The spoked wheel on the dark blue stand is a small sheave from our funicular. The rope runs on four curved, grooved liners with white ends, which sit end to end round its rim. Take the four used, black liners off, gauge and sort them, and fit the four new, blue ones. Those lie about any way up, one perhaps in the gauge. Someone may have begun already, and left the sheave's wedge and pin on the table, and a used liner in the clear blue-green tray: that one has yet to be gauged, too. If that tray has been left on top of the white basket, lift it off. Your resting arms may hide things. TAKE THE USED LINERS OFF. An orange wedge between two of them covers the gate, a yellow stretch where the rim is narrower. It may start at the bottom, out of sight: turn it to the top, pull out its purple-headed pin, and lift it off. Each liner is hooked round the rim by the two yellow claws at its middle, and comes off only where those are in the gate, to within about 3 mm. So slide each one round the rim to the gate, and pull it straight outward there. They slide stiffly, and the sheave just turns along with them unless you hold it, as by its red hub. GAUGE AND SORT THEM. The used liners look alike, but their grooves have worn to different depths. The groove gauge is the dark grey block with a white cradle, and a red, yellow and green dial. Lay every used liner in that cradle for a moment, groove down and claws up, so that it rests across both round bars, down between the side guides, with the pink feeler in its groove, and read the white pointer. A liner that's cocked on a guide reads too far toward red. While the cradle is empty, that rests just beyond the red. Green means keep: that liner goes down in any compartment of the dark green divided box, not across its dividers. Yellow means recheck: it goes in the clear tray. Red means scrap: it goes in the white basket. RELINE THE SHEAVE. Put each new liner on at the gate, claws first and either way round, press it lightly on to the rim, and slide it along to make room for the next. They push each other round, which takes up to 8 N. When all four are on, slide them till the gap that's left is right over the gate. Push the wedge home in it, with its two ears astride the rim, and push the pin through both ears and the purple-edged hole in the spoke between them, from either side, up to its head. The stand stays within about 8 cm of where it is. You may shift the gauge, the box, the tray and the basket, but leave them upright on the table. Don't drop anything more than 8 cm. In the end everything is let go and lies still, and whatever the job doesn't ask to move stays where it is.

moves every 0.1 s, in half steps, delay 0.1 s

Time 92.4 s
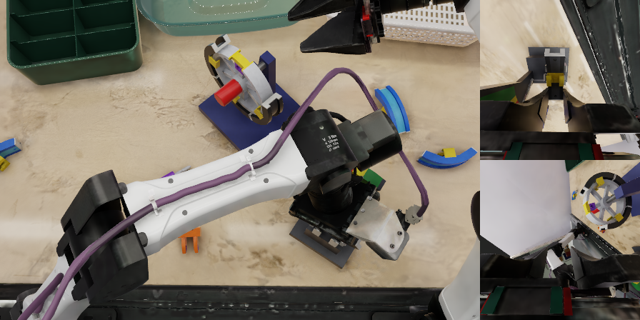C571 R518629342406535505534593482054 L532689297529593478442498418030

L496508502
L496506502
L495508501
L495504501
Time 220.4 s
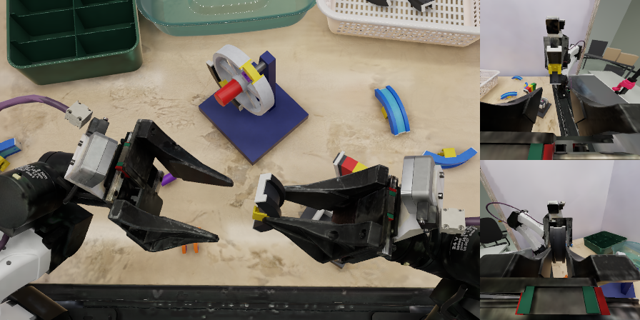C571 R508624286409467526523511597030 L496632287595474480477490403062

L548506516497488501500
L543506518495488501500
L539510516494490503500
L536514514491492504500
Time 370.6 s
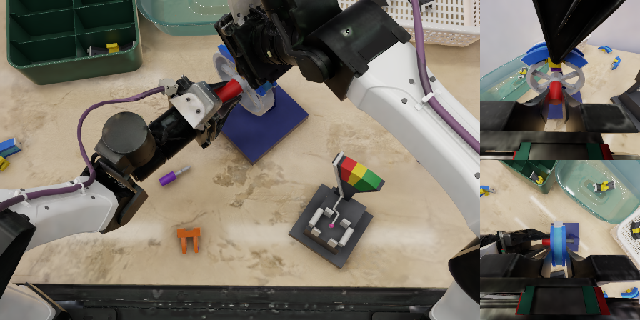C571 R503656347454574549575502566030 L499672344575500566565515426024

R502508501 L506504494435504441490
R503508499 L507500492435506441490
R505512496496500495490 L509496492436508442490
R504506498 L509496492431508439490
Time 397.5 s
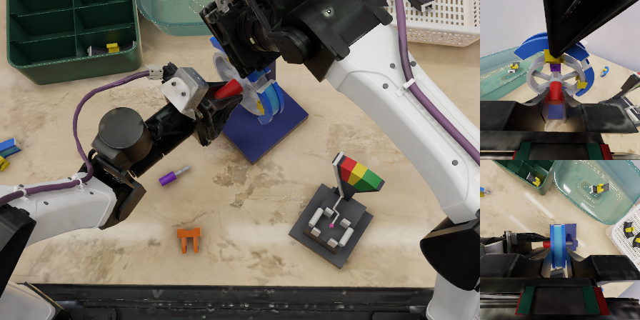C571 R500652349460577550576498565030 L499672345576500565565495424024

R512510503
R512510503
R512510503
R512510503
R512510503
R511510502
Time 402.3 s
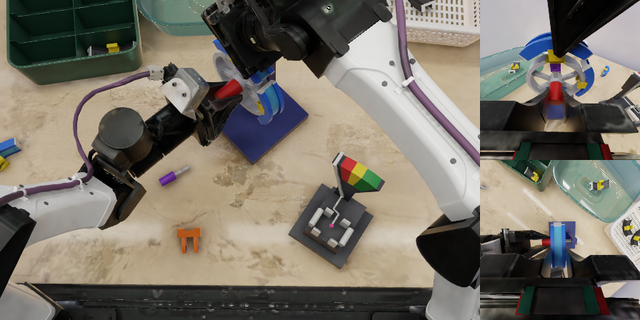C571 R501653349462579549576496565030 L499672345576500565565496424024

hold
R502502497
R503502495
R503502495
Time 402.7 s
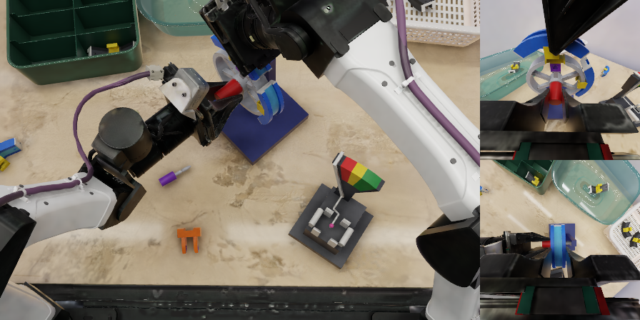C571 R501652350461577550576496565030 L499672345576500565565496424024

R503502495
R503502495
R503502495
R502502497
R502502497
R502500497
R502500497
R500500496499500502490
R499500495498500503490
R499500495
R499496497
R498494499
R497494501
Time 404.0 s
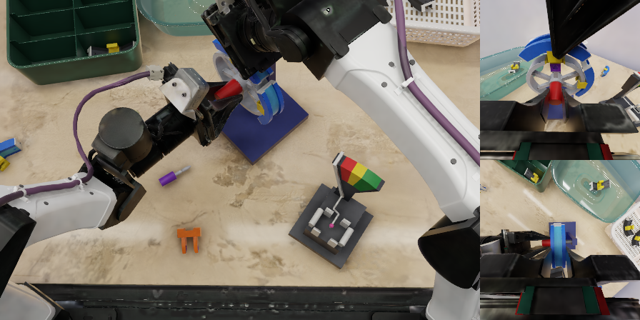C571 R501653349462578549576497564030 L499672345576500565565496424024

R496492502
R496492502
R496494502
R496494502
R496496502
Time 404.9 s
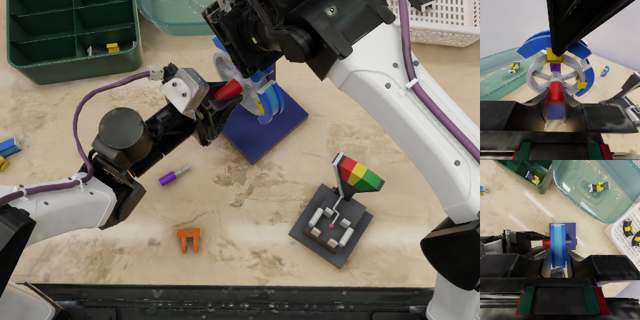C571 R501652349460577550576497565030 L499672345576500565565496424024

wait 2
R499500502501500503490
R497500505
R499504502
R503506499
R504508498
R505504496
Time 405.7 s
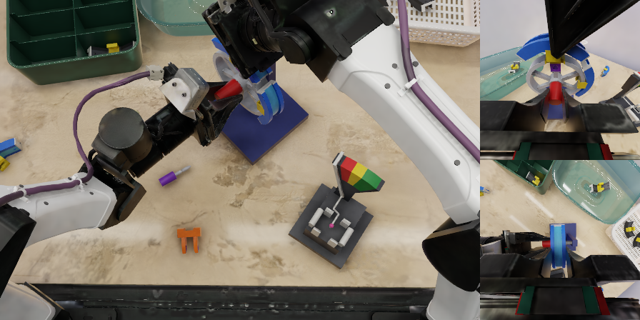C571 R501653349460577550576498565030 L499672345576500565565496424024

R504498498
R501498498
hold
hold
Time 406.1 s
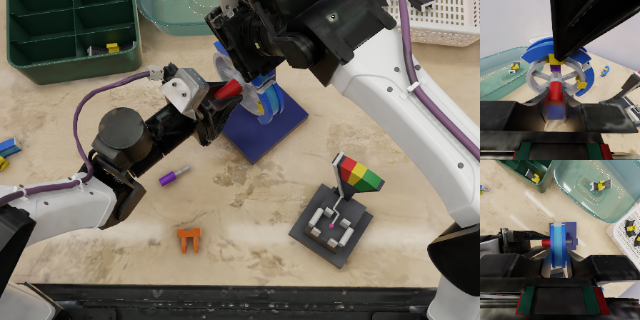C571 R502654348460577550576498565030 L499672345576500565565496424024

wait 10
R499500502
R498500503502500501490
R496506502
R495512501
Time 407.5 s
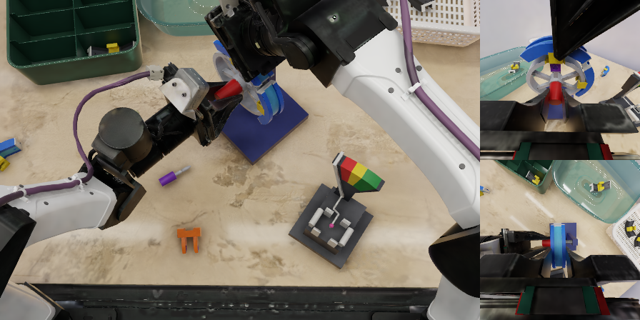C571 R501654349459576550576498565030 L499672345576500565565496424024

R493514500
R494512499501500498490
R496510500
R499510502
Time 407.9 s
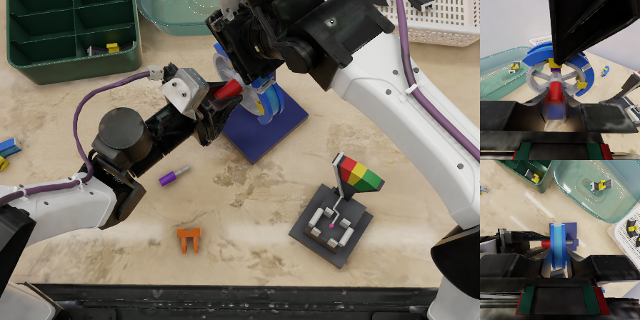C571 R501656349459576550576498564030 L499672345576500565565496424024

R499510502
R499508502
R500510500
R500510500
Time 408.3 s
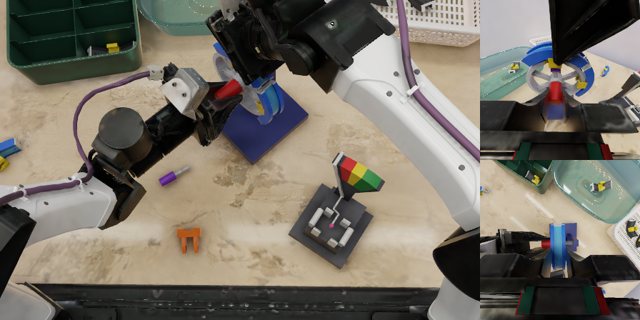C571 R501656349459576551577498564030 L499672345576500565565496424024

R500510500
R500510500
R499508502
R500508500
R500508500
R500508500
R500508500
R500508500
R500506500
R500506500
R500506500
R500506500
R500506500
R500506500 L500498500508498507490
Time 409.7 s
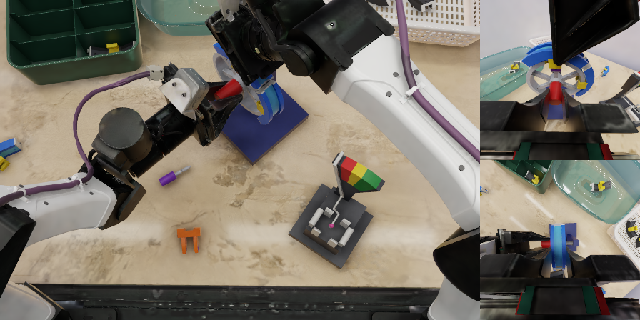C571 R501656349459576551577498564030 L499672345576500565565496424024

R500506500 L496498502515498511490
R500506500 L496498502529498526490
R500506500 L496498502543496537490
R499506502 L498498503557496549490
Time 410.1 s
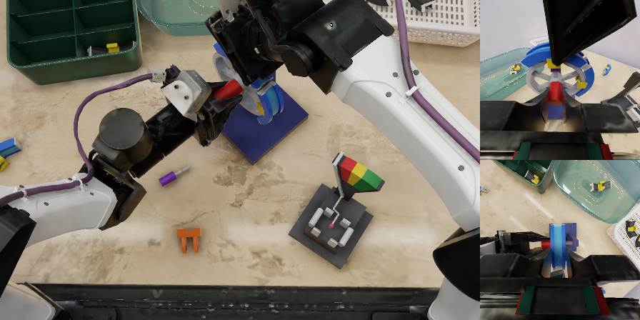C571 R501656349459576551577498564030 L499672345576500565565502424024

R499504502 L498498503565496556490
R499504502 L495494504565496556490
L493490508562496552490
R499502502 L494490506570494559490
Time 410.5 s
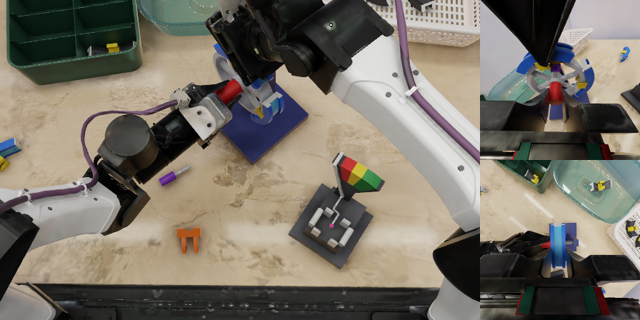C571 R501656349460576551577498564030 L499672345576500565561535429024

R499500502 L496490507579494567490
L494490506583494569490
R500498500 L494490506581496568490
L498486503574496559490
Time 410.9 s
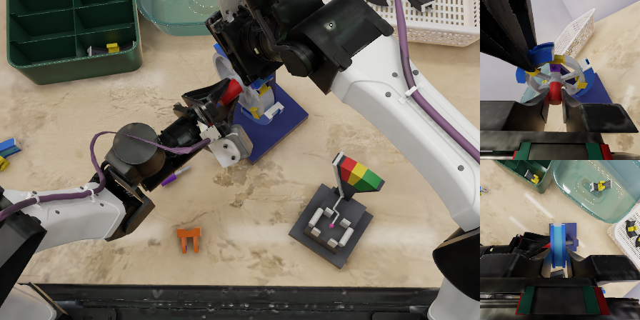C571 R501656349460576551577498564030 L499672345575500566547570446024

L500484500567498552490
L500484500572496555490
L500484500580496562490
L501490498571498557490
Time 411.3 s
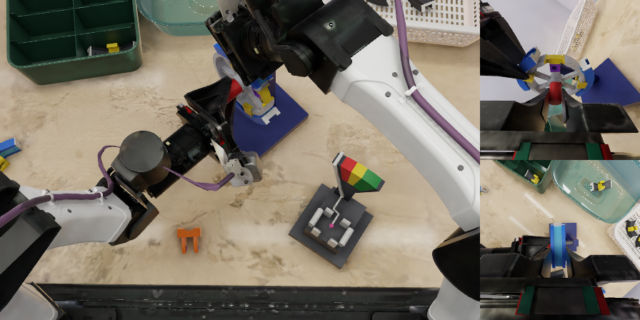C571 R501656349460576551577498564030 L499672345575500566525592471024

L505494496560500548490
L505496496541502533490
L505498496526502522490
L505502496515504513490
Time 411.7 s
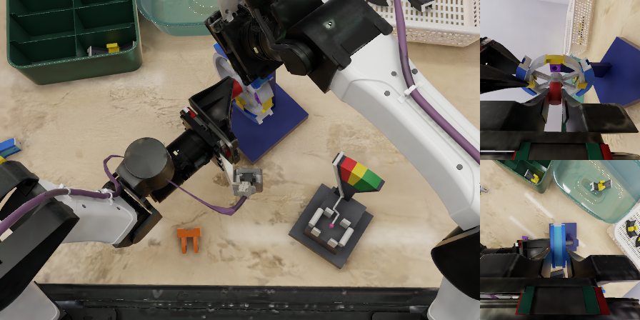C571 R501656349460576551577498564030 L499671345575500567505600495024

L505502496511504509490
L505502496508504507490
L505502496506504506490
L505502496505504503490
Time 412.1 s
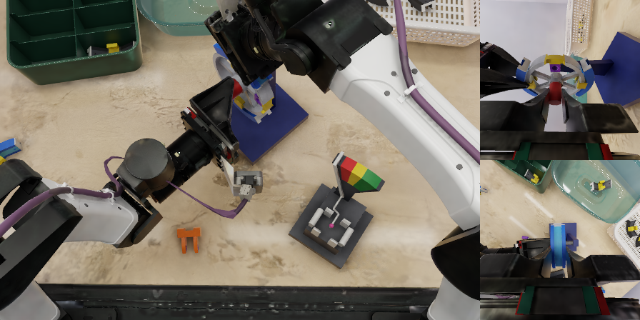C571 R501656349460576551577498564030 L499671345575500567501600499024

L505502496503504502490
L505502496503504502490
L505502496
L505502496
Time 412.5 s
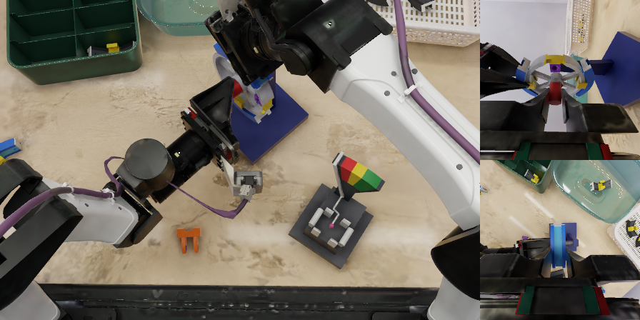C571 R501656349460576551577498564030 L499671345575500567501600499024

L505502496
L505502496
L505502496
L505502496
L505502496
R500500500 L504502498502502501524
R500502500 L503502499502502501524
R500502500500500500523 L501500498502500501522
R500502500500500500523 L500492500
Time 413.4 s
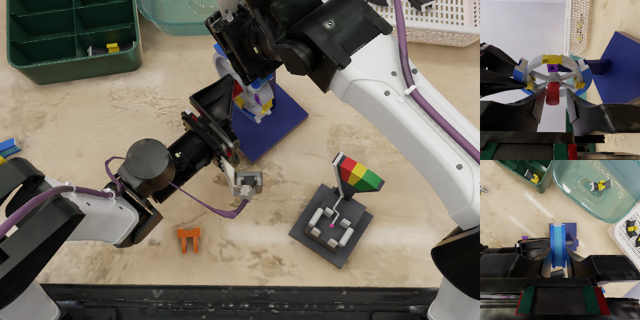C571 R501656349460576551577498564031 L499673345575501567500600499047

R503504499498500499520 L492484493504500498500
R505500496 L486482485505502496500
R510492487496500495500 L468484468505502496500
R515486478492500493500 L447486451
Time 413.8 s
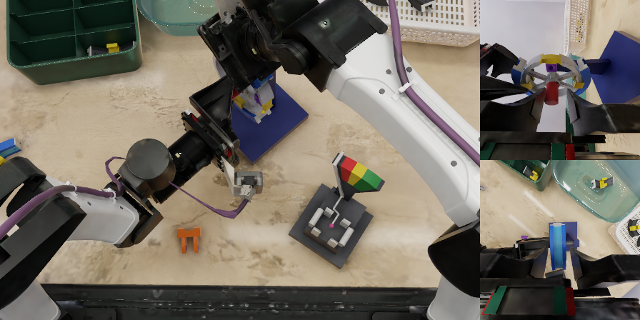C571 R501658349461578549577498564052 L499673345574501567500600498047

R516462479491500492500 L440490444501502498500
R514438483493500496500 L445492447501502498500
R505420491498500499500 L450514466488500505500
R501418494501498503500 L455540478476498509500
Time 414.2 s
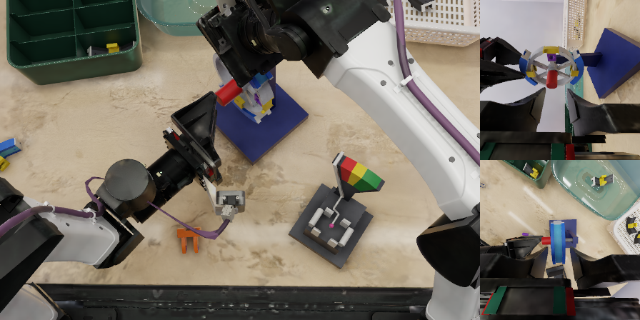C571 R502654348463580547577498564052 L492674338574502567499600498047

R497438482497492505510 L450544494465494512500
R496460467491486504510 L443548502458490513500
R500482433479476504508 L436546507451486513500
R498486411473468507500 L435544509449484512500
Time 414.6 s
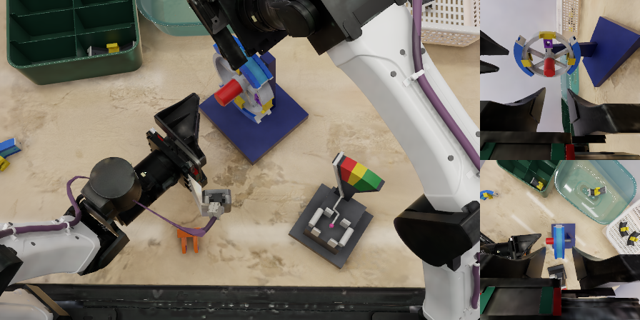C571 R501643349460577549576499565061 L486674338571509570496599490047

R503490391469462510500 L437542510447484511500
R506482381467460513500 L439538509448484509500
R510474395476466514500 L452542502454488508500
R512460391478468518500 L450540499452488507500
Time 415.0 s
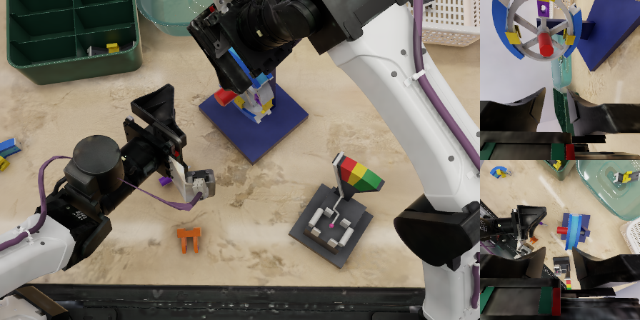C571 R500646337453584527566513574062 L475675342561526575494596471047

R512456387477468519500 L445536498450486506500
R510460402481474517500 L451526497459488504500
R513466413484476516500 L444518497460486502500
R514474420486480513500 L439522494454484503500
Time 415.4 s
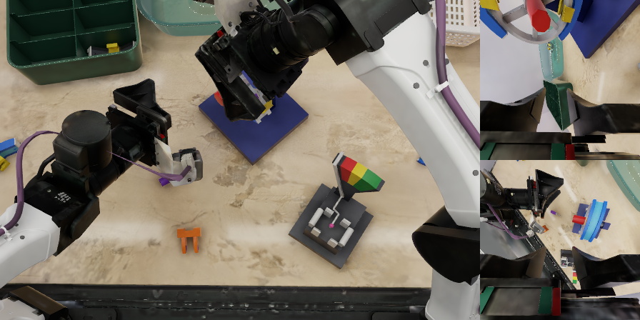C571 R501644325446583513556525579062 L467677344553541574494589455047

R515478435490484510500 L426524496449480505500
R511472449495488509500 L421518496447476504500
R508470463499490509500 L420528486442476504500
R506472469499492509500 L420542479440476504500
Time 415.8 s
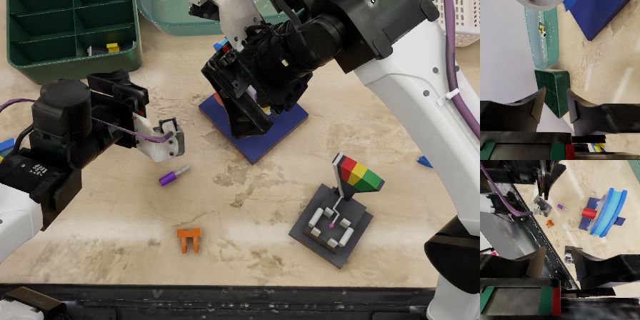C571 R502644320444583505552530580062 L456675348542554573498581441047

R505474471500492507500 L418550471437476505500
R507474472500494507500 L418552466438476503500
R507474472500494507500 L418548462438476503500
R505476475500494507500 L418546457439476502500
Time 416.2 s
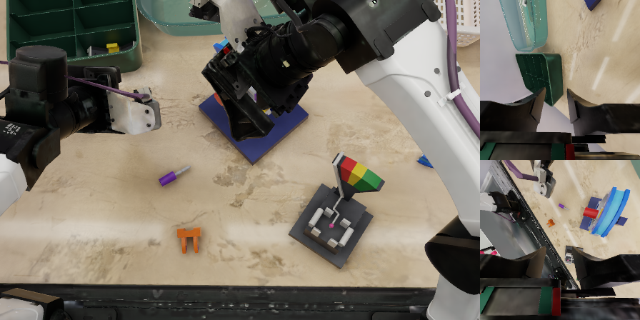C571 R502643319444582504551531580062 L443678350529572563504565424047

R504480481501496505500 L419546453441476503500
R501492491 L417546447441476503500
R498504499 L417548443441474503500
R497510501 L414546441441474503500
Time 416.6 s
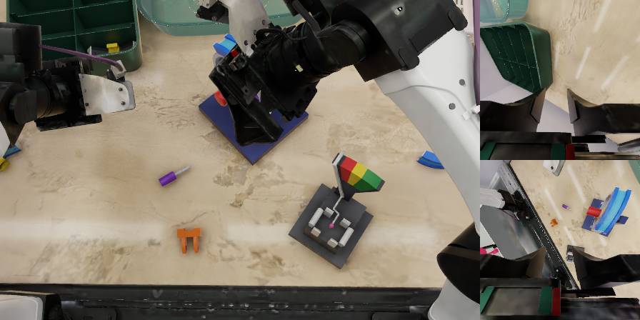C571 R503639316440580504548532582062 L429682349519586548513547413047

R496510502 L412546437441474505500
R496508502 L412544433443474506500
R496506502 L440532440456482504500
R497504505 L445530438457484503500
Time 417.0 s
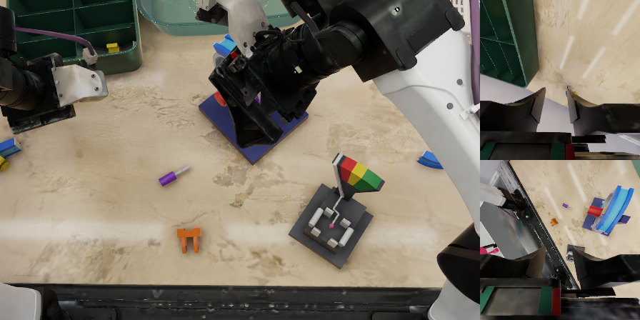C571 R503640315441581504548532581062 L416688345509595530525527407047

R497504505 L452524442460486502500
R497504505 L448524447462484501500
R497504505 L460520449468488500500
R497504505 L470518452470490499500
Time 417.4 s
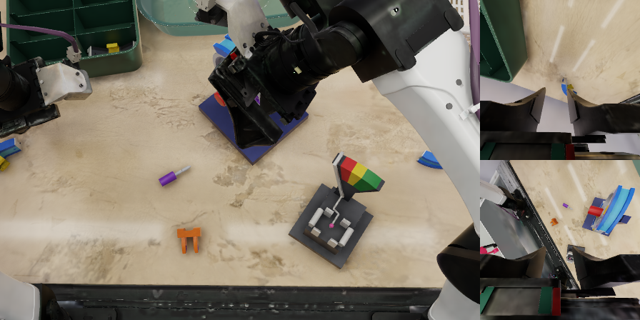C571 R503640315441581503548532582062 L408691343505598518532515407047

R497502505 L477512456474492497500
R497502505 L477512464476492498500
R498502503 L478512462479492497500
L481510461479492497500
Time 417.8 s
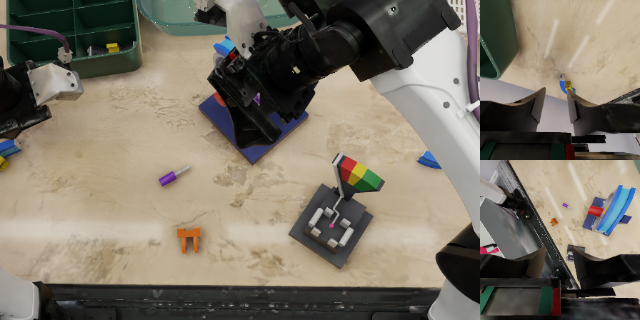C571 R503640316441581503548532581062 L403693341503599511536509407047

R501496503 L484508463481492496500
R501496503 L488504465482494494500
R501496503 L489506468484494495500
R501496503 L490506469485494494500
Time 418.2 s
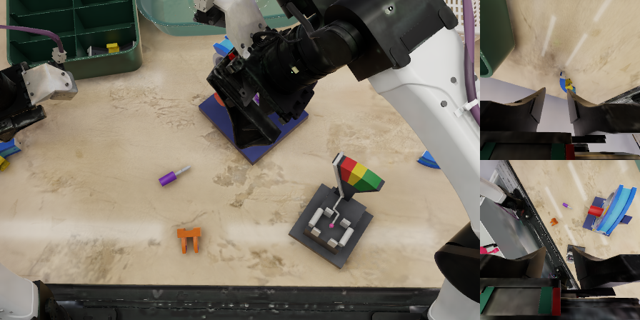C571 R503641316441581503548532581062 L401695341501600508538507408047

R501496503 L495506469485494494500
R501496503 L497504468485496494500
R501496503 L500502468487498495500
R501496503 L502500469487498495500
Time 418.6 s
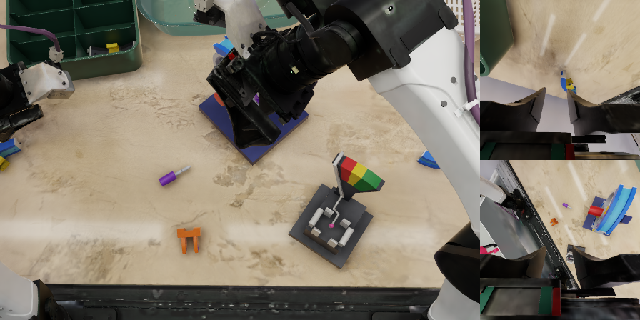C571 R503641316441581503548532581062 L399695341501600507539506408047

R501496503 L502500469487498495500
L503500467488498493500
L503502471488498493500
L504502477491498495500
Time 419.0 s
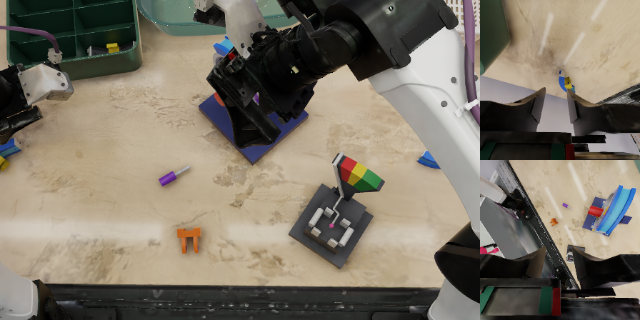C571 R503641316441581503548532581062 L399695339502600504540503408047

L508502486494500494500
L507500495
L507502500
L503500502
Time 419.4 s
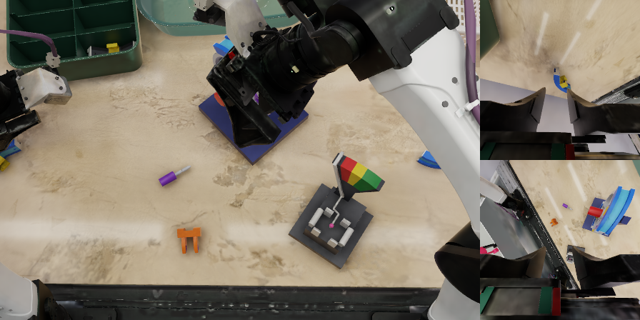C571 R503640316441581503548532581062 L399695337503600501541499409047

L502500504
L500500504
hold
hold
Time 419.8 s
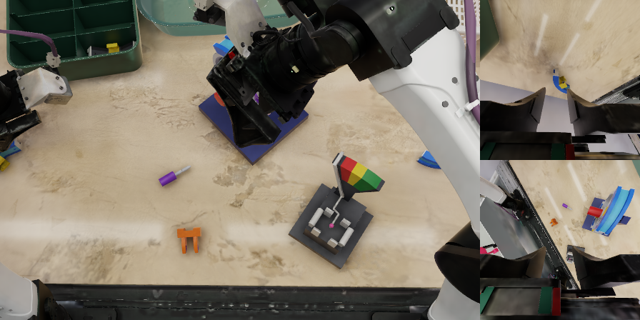C571 R503640316441581503548532581062 L400695337504600500541499409047

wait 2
L496504511505500503500
L493510519510502503500
L489530524511502504500
L487548523511502504500
L489548512507500504500
L490552501
